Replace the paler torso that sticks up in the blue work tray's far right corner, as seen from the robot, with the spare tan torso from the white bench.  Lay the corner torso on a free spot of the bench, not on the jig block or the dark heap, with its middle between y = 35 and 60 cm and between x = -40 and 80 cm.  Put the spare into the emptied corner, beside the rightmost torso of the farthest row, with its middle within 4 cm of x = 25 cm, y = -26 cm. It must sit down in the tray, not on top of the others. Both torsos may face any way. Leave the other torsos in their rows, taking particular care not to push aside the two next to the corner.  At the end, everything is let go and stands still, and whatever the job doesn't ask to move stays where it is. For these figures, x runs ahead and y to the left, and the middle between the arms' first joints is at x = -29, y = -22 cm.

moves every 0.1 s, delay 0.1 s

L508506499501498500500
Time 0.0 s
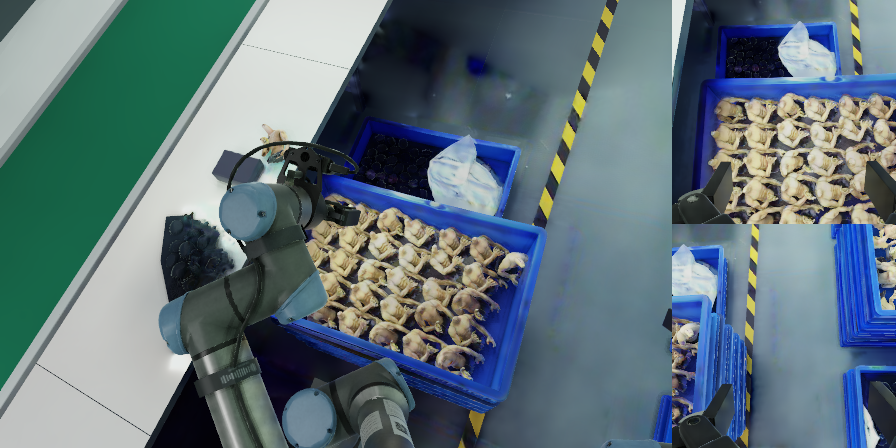C564 R601703290518588544592500462088 L457703351518588545592502461088

L515511498502497500500
L531523496503494500493
L541531495504491500493
L554541493505489499487
L557543493506488499493
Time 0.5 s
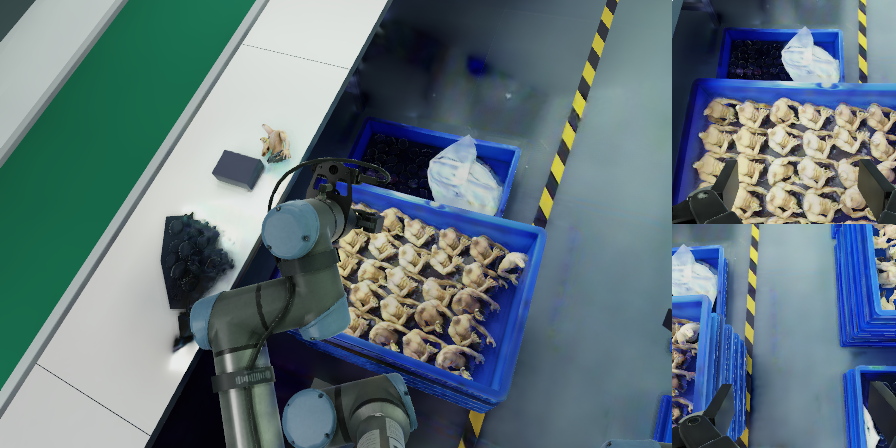C564 R601703290518588544592500462088 L469712350513586550595503469080

L560546493506487499488
L560546493506487500494
L560546492506487500488
L560546492506487500493
L560546492506487499488
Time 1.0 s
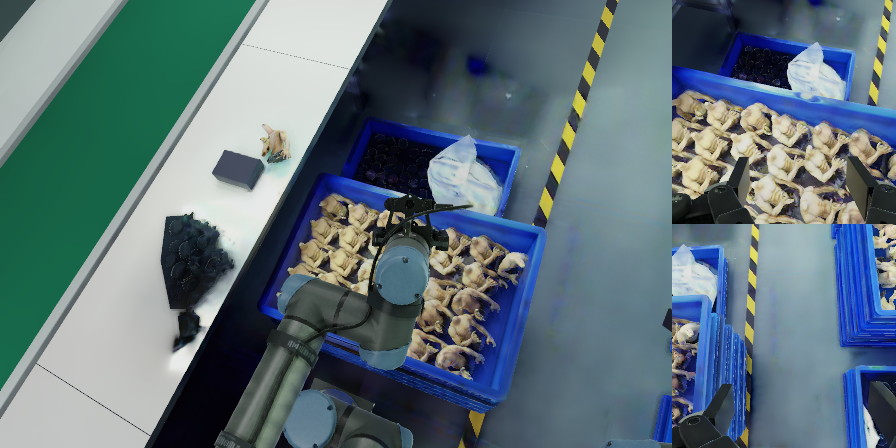C564 R601703290518588544592500462088 L496732347503580560599505490064

L560547492506487499494
L560546492506487499488
L560545492506487500493
L560545492506488500488
L560546492506488500494
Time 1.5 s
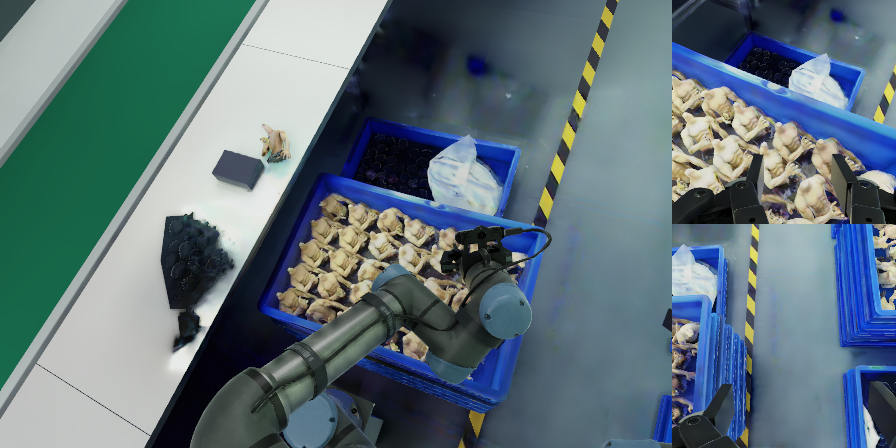C564 R601703290518588544592500462088 L524754344490574566599504511048

L561546493507487499488
L561546493507487499493
L555541493506488500489
L549537493505490500495
L534527495503493500494
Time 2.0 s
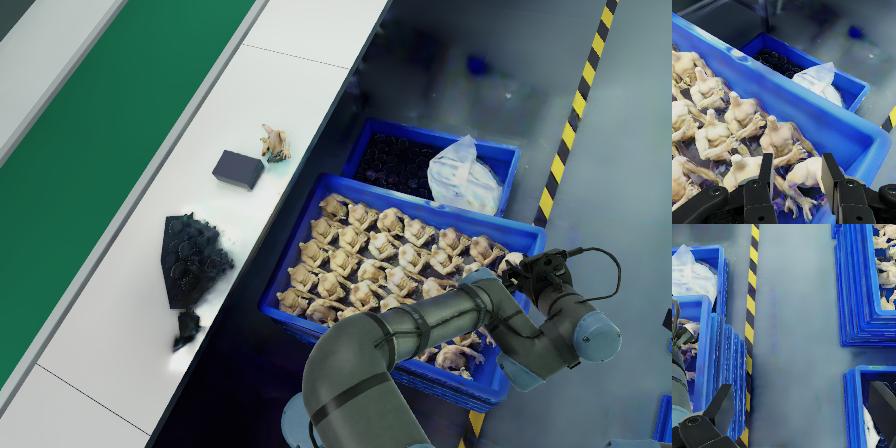C564 R601703290518588544592500462088 L550774342477567570595501531033

L525520496502495500500
L511508499
L505503499
hold
hold
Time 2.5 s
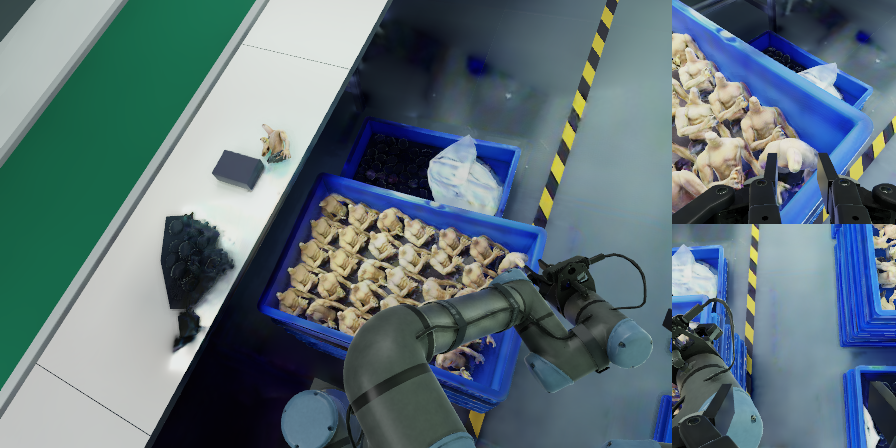C564 R601703290518588544592500462088 L559780340472566570593501536029

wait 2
L499510506
L496521512
L493535519
L492540521
L493536518
L495528513
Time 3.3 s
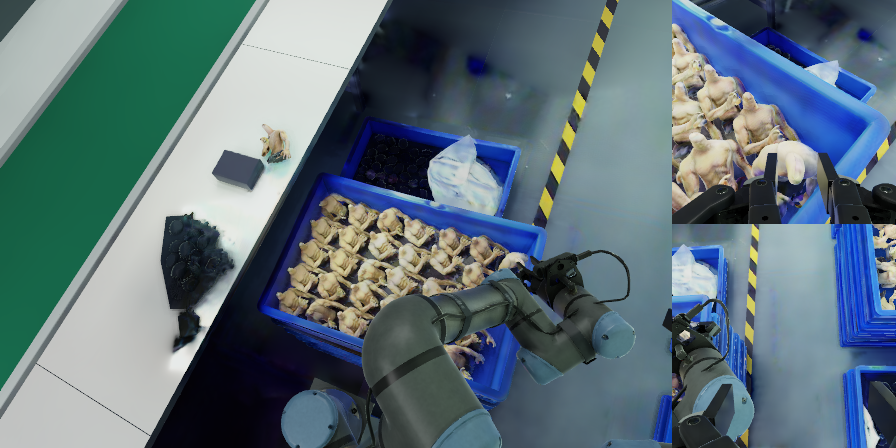C564 R601703290518588544592500462088 L556791347472566570593500536029

L496521510
L496520510
L497513506
L499507502
L500502499500500500471
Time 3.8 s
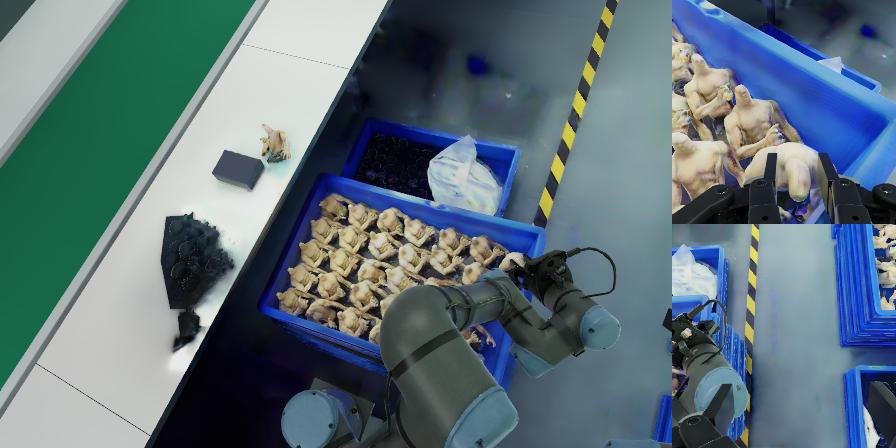C564 R601703290518588544592500462088 L555799351472566570593500536029

L500502499500500500471
L500502500500500500473
L500502500500500500484
L500502500500500500484
L500502499500500500484
L499501499
L499501499
L500502499
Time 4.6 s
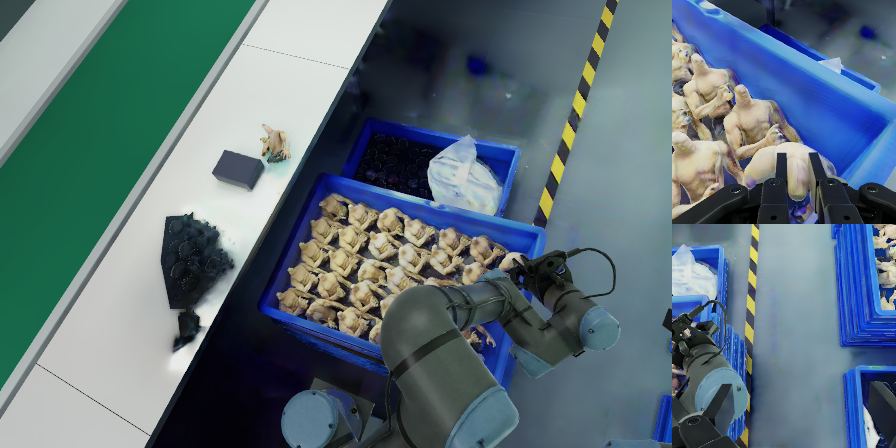C564 R601703290518588544592500462088 L555799351473565571593500536016

L500502499
L500501499
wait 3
L500490499
L501479498
L502463498
L503457498
L501442499
L500431500
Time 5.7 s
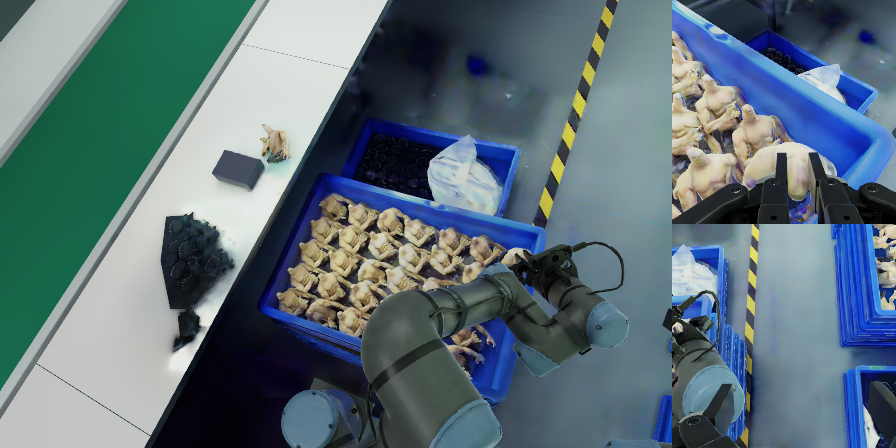C564 R601703290518588544592500462088 L555787350472565570593501536016

L490423508499497495490
L480424515497493492490
L462437529495488486490
L452448536493485483490
L442464543492482479490
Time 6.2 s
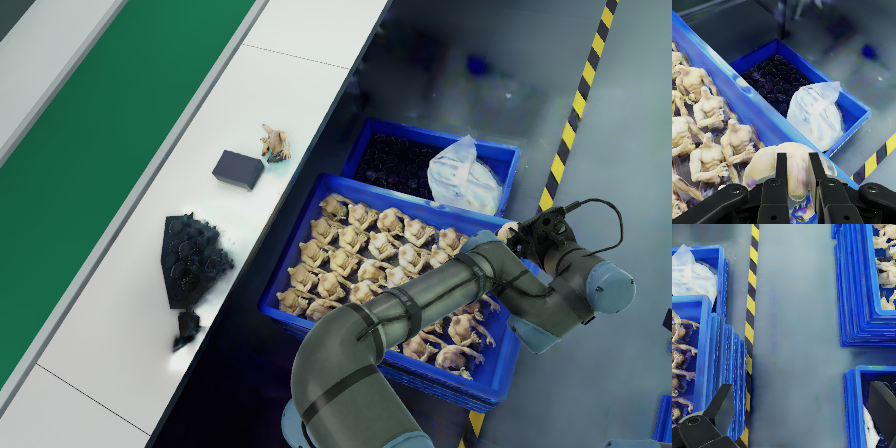C564 R601703290518588544592500462088 L546756357474572565589492546016

L440469543492481478490
L438474545492480478490
L437473545492480478490
L438473546491480478490
L438472546492480477490
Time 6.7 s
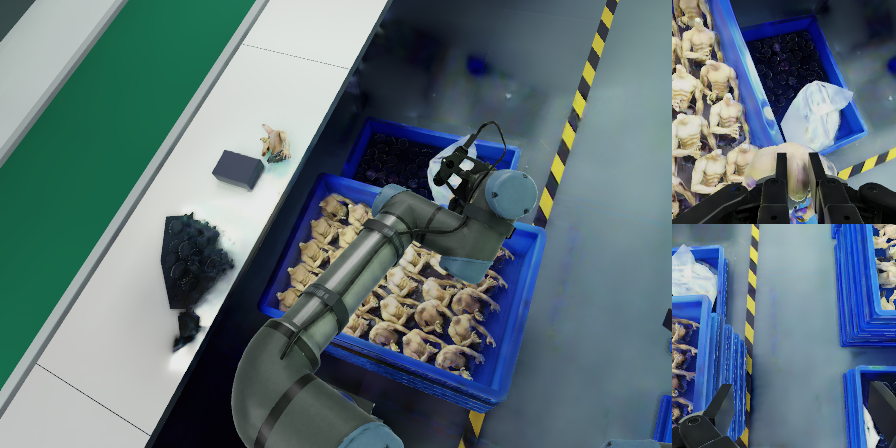C564 R601703290518588544592500462088 L518743377484586548564472572016

L439472546492481478490
L438472546492480478490
L439471546492481478490
L438472546492480477490
L439473546492481478490
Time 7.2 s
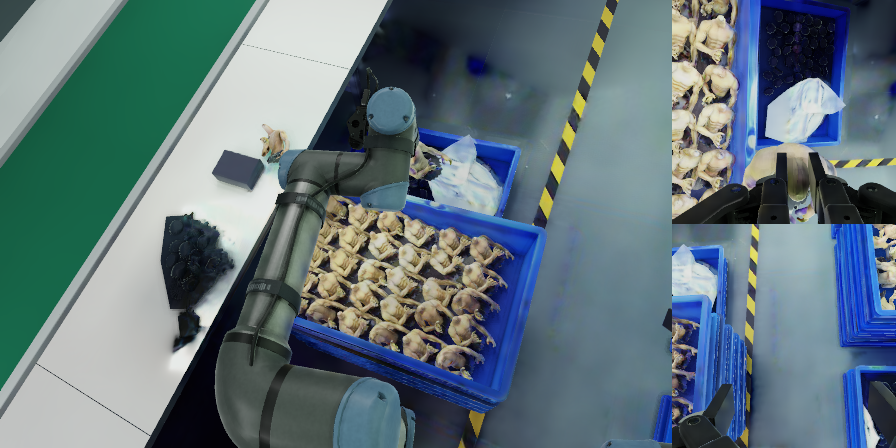C564 R601703290518588544592500462088 L489730397504594534527466590016

L438474547491480478490
L438476547491481479490
L437478547492481479490
L437481547493482480490
L436483548493483480490
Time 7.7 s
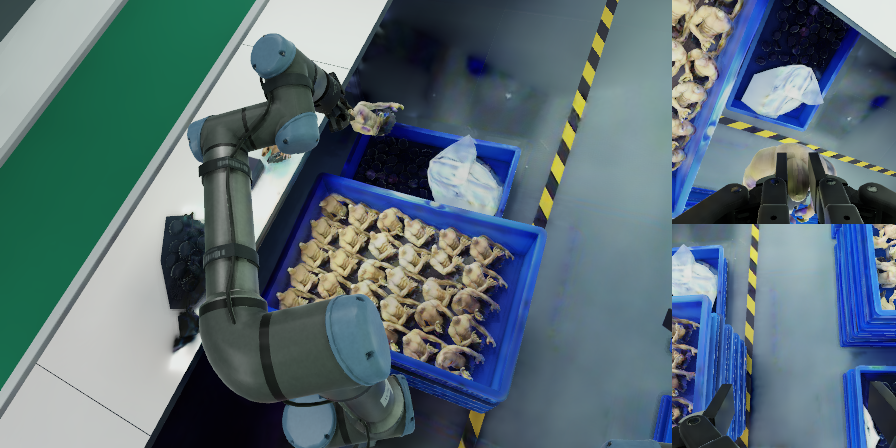C564 R601703290518588544592500462088 L460719418528592526487476596016

L435488549493484482490
L435490549493485483490
L435496549494486484490
L434499549494487485490
L434506548495487486490
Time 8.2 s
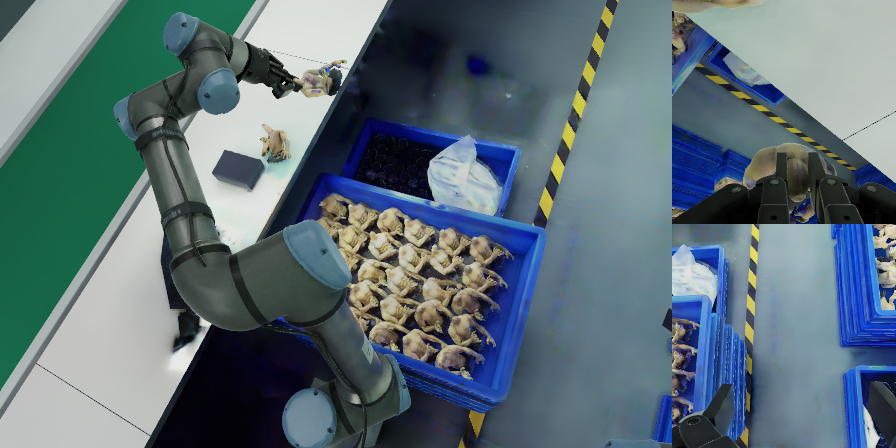C564 R601703290518588544592500462088 L430714440546585526460494591016

L435509548495488486490
L447528539496490489490
L458544532496493491490
L478548516498496496490
L488541508499498498490
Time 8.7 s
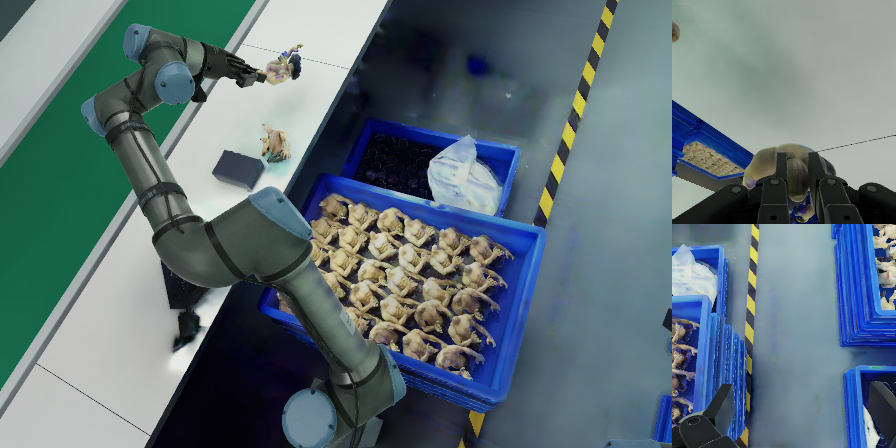C564 R601703290518588544592500462088 L405725458557577529446508584016

L499528501
L499521500
L500511500
L500505500
hold
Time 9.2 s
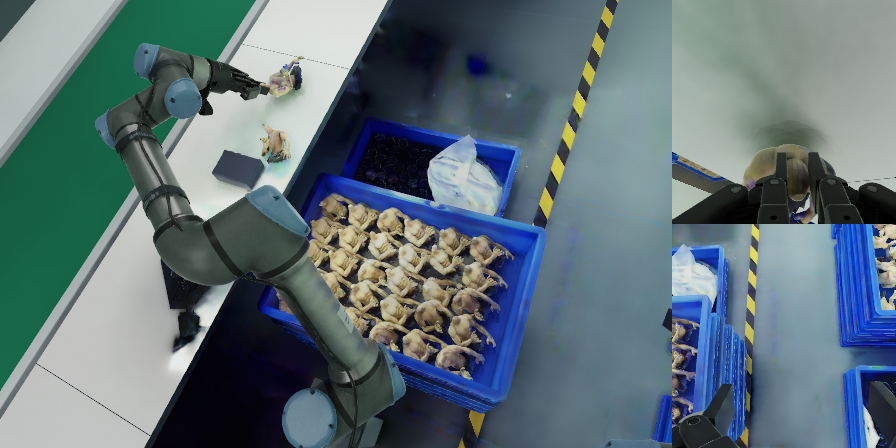C564 R601703290518588544592500462088 L404737459557577529445509583016

hold
hold
hold
L500500500500500500524
L500500500500500500524
L500500500500500500524
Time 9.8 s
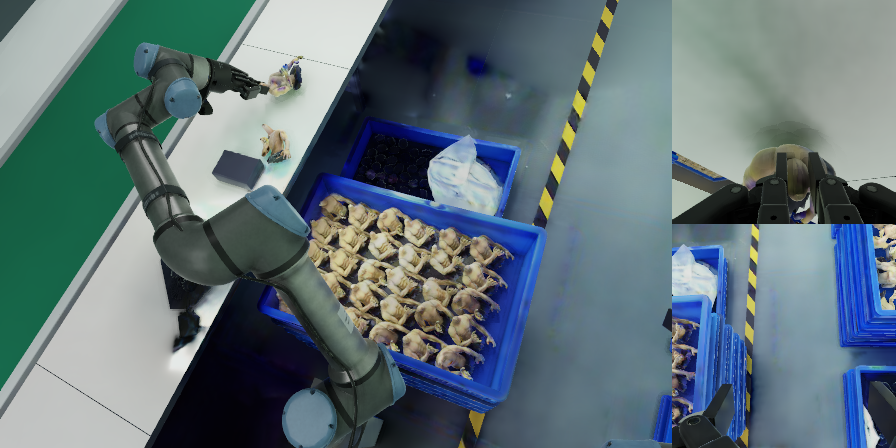C564 R601703290518588544592500462088 L404736459557577529445509583021

L500500500500500500514
hold
hold
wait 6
L498490499
L496480498501500500500
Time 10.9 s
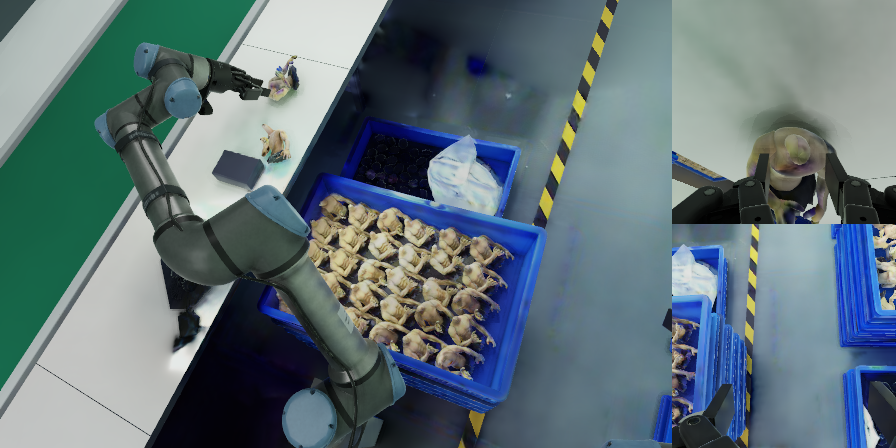C564 R601703290518588544592500462088 L404736459557577529445509583040

L494465493503505502500
L493456488505511504500
L496463481507521508500
L499479477506526509500
L502495475506530510500
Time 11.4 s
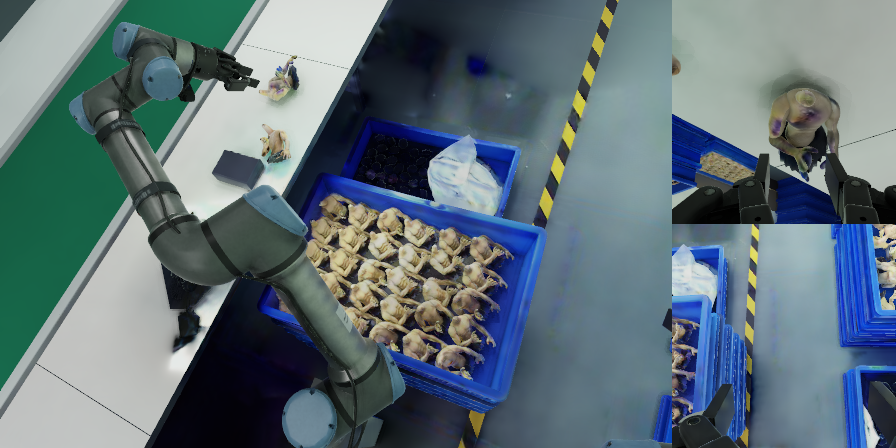C564 R601703290518588544592500462088 L402721454557579524460501592040

L503498476505530510500
L503503475504531510500
L504504474503531510500
L504505473502531510500
L504506473502531510500
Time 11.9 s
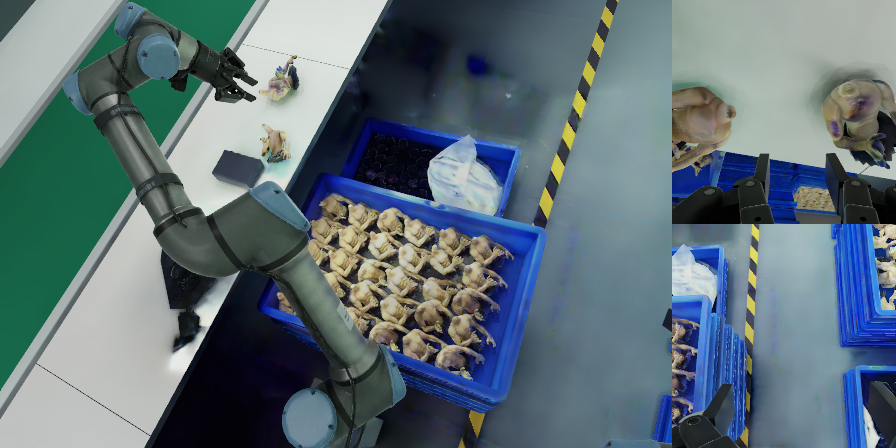C564 R601703290518588544592500462088 L404721442550587503509492599040

L504506472500531510500
L504507472500531509500
L504504473499529508500
L504505475499526507500
L503503481499519506500
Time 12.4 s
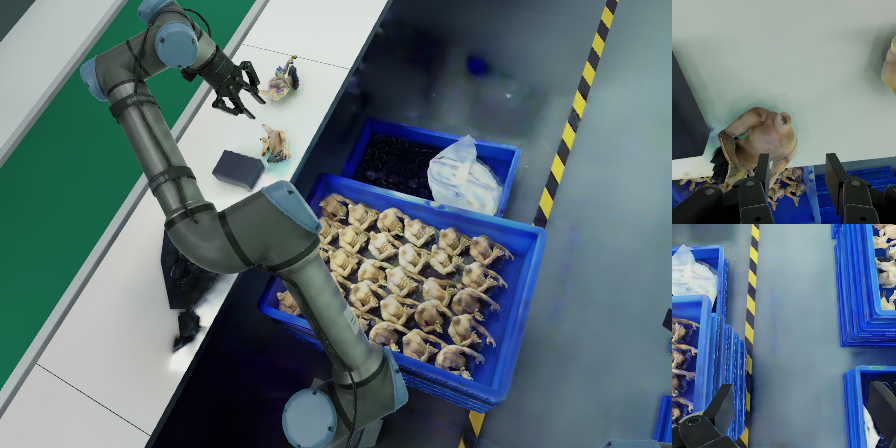C564 R601703290518588544592500462088 L406724429533593482555496584040

L502502486499514505500
L500501494500507502500
L501500498
hold
hold
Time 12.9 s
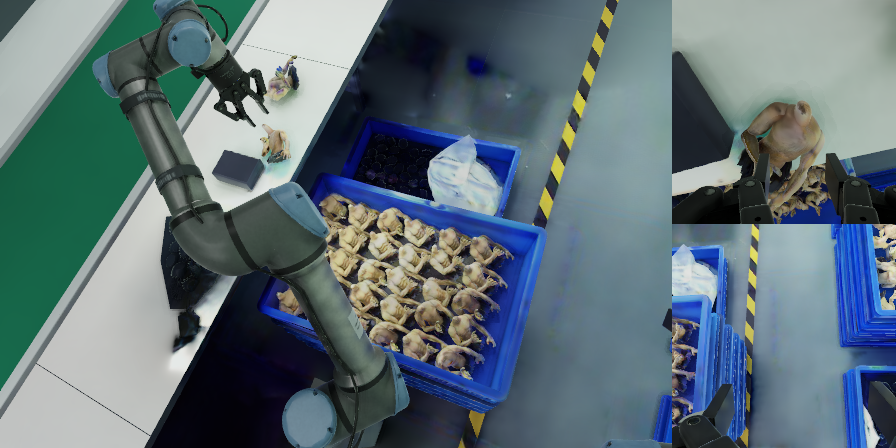C564 R601703290518588544592500462088 L407725425525594477568500573040

hold
L500508502
L500517504
L501528506
L502531506500501500500
L502528504
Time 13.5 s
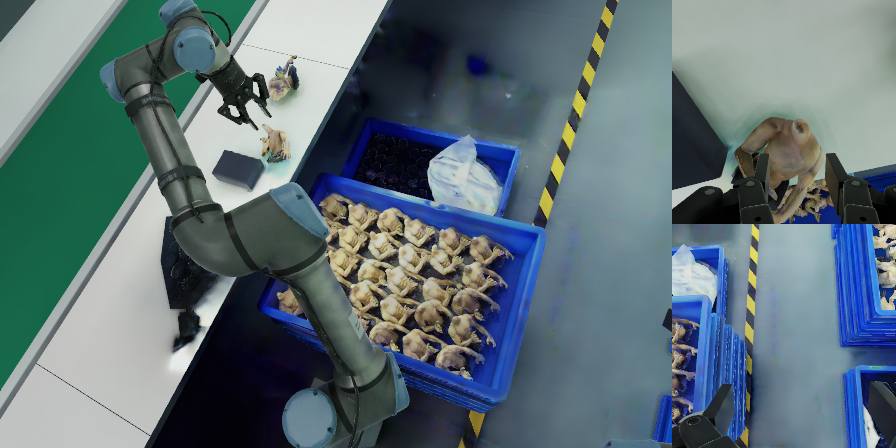C564 R601703290518588544592500462088 L407732427525594477568500574040

L501522503
L500518501
L500517501
L500511500
L500504500
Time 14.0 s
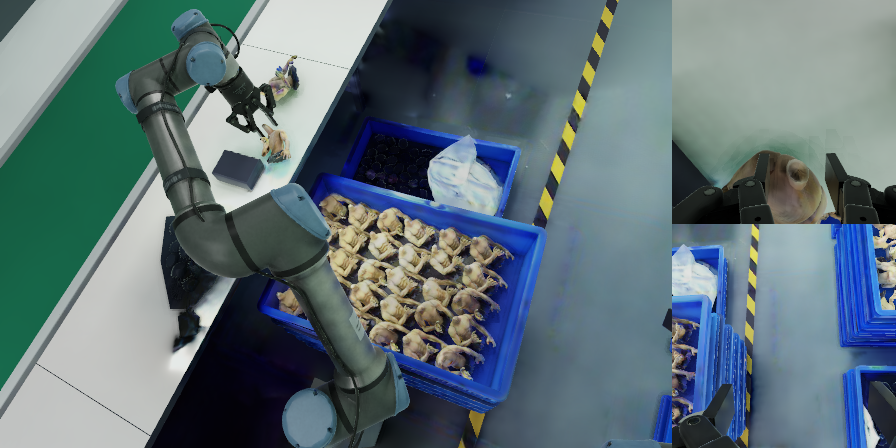C564 R601703290518588544592500462088 L407742428525594477568500573040

L500500500500500500460
L501500499500500500460
L500500500500500500463
L500500500500500500478
L500500500500501500486
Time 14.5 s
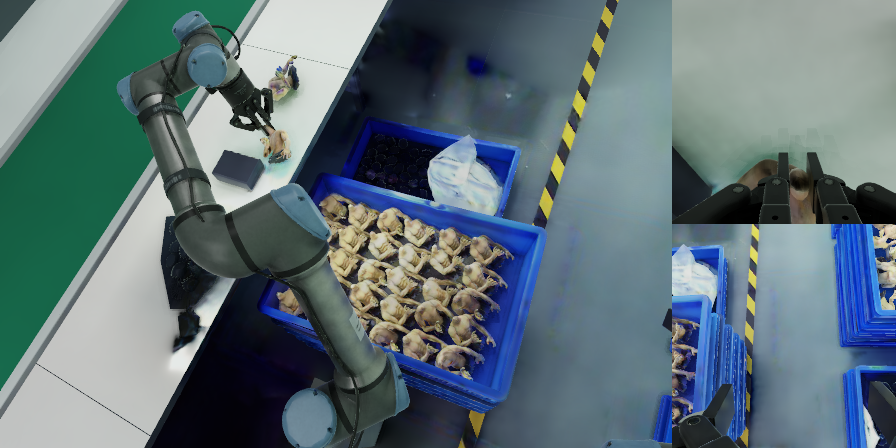C564 R601703290518588544592500462088 L407742428525594477568500573014

L500501500500500500486
L500501500500500500486
hold
hold
hold
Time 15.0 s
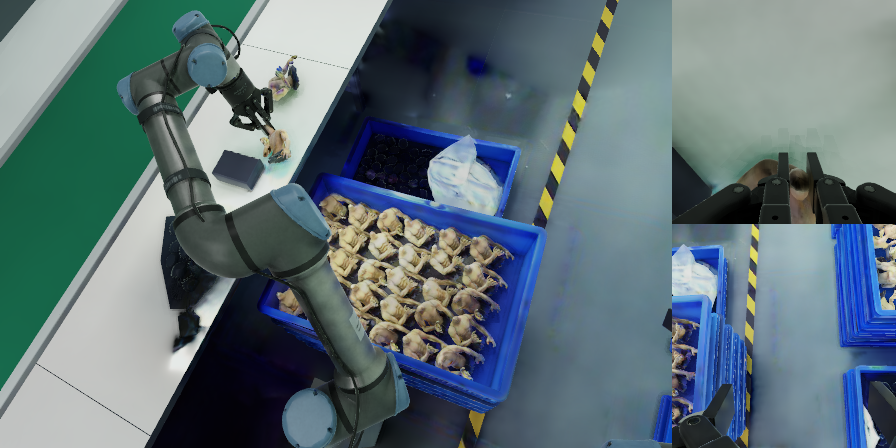C564 R601703290518588544592500462088 L407742428525594477568500573014

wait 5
L503489499
L505477498
L513458494504502504490
L519449492507503506490
L532440484513505511490
L540439480516505512490
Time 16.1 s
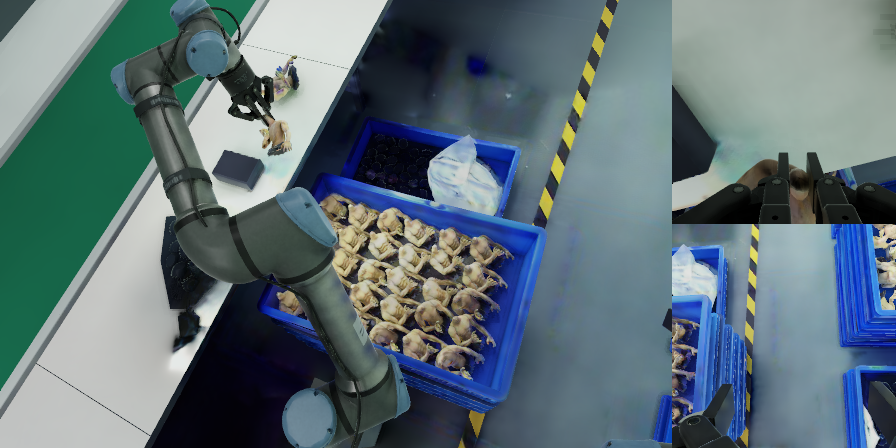C564 R601703290518588544592500462088 L412728426520596482570499571014

L555453470520507516490
L561470466521507517490
L568493461521507516490
L569505462519506514490
L569518463516506512490
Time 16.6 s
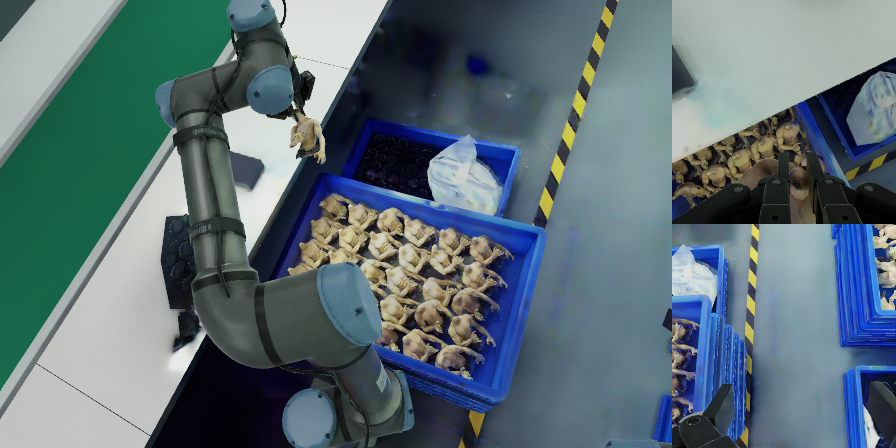C564 R601703290518588544592500462088 L438713412495599511578497563014

L569522465514505512490
L568527466513504510490
L568528467512504510490
L567530467512504509490
L567531467511504509490
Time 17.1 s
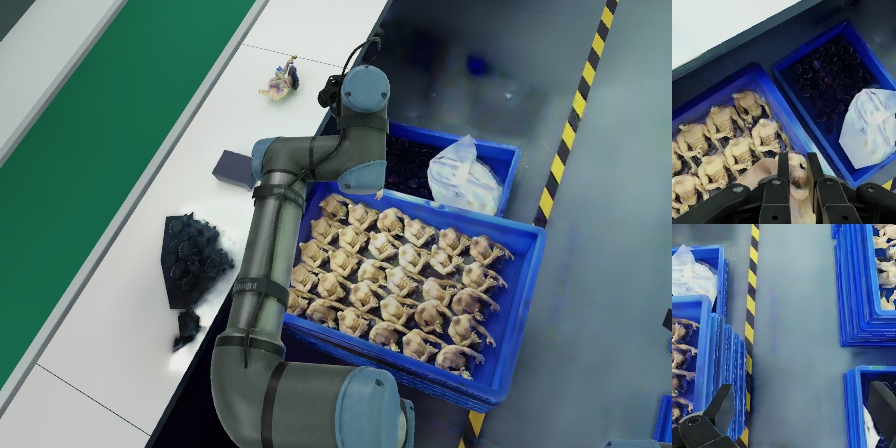C564 R601703290518588544592500462088 L470725397480592533583498556014

L567531467511504508490
L567530467511504509490
L566532468511504509490
L566532468511503509490
L567533468511503508490
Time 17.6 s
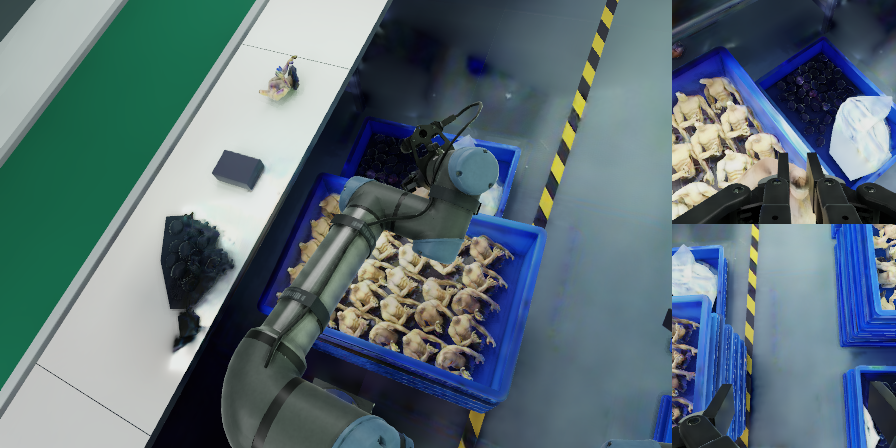C564 R601703290518588544592500462088 L501739382470581550586501550014

L568532467511504509490
L567533467511504509490
L567532467511504509490
L566535469511503508490
L565538470510504508490
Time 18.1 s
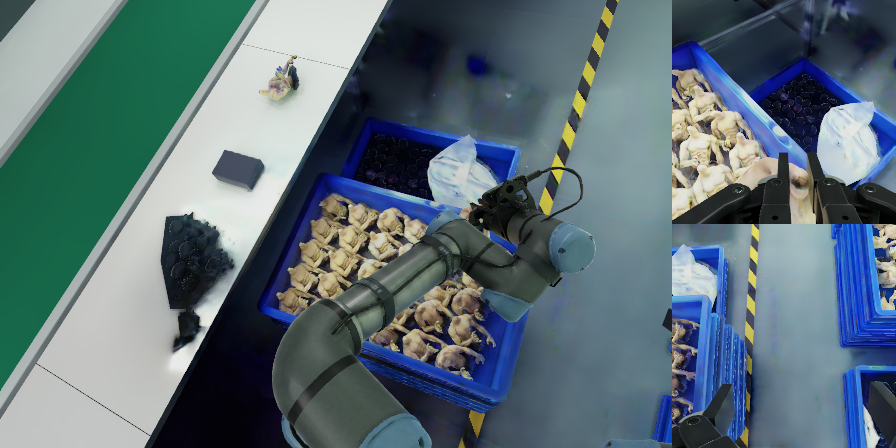C564 R601703290518588544592500462088 L532754368463566565589505546014

L554544475507503506490
L545548478505502504490
L529541486
L521532491
L509516497
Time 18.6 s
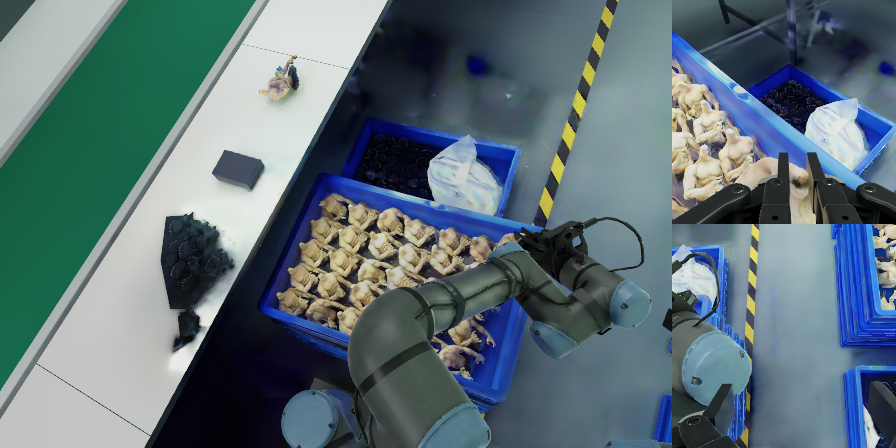C564 R601703290518588544592500462088 L553773358460557572590508544014

L504507499
hold
hold
L500510500
L500520500
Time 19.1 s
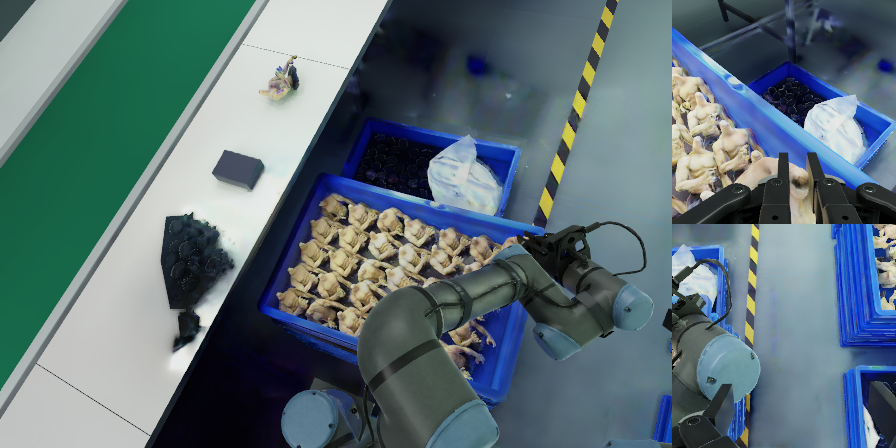C564 R601703290518588544592500462088 L555776358460557572590507543014

L500531500
L500535500
L500531500
L500526500
L500519500
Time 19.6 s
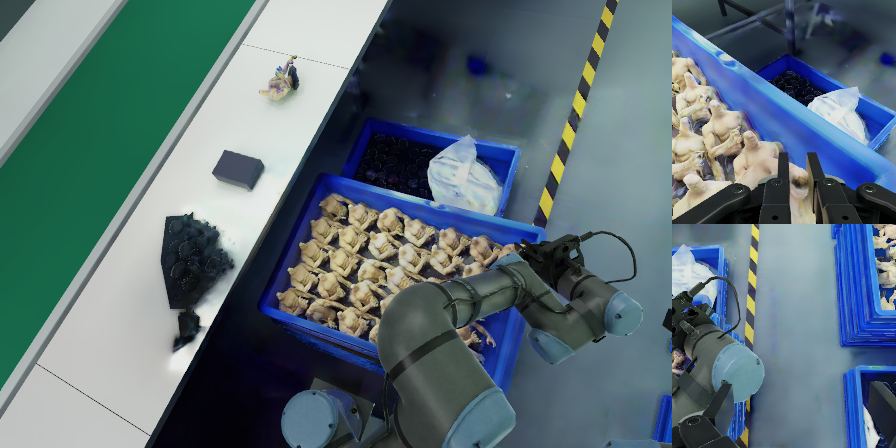C564 R601703290518588544592500462088 L555789358460557572590507543014

L500519500
L500518500
L500519500
L499518500
L499517500
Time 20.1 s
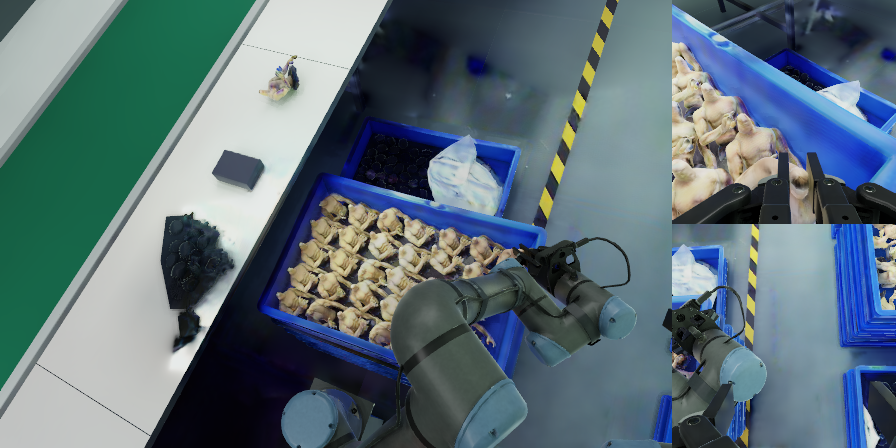C564 R601703290518588544592500462088 L555798358460557572590507543014

L500511500
L500505500
hold
hold
hold
L500500500500500500516
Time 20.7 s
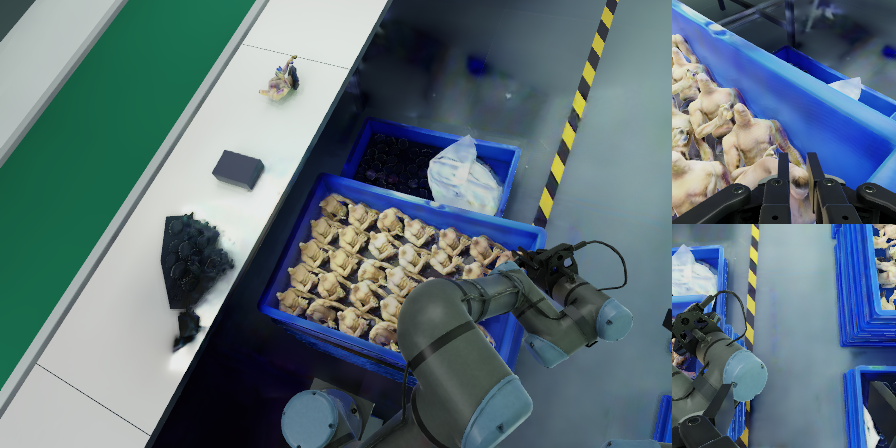C564 R601703290518588544592500462088 L555801358460557572590508543014

L500500500500500500516
L500500500500500500516
L500500500500500500506
hold
hold
